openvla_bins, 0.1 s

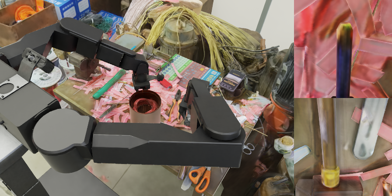R 175 82 998, 0 68 73, -92 -28 26, 58. L -28 -14 1214, -1 78 62, 21 61 -76, 7. Camera 930, 0 -68 -73

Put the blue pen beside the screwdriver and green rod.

128 128 128 128 128 128 149 118 126 130 130 121 120 0
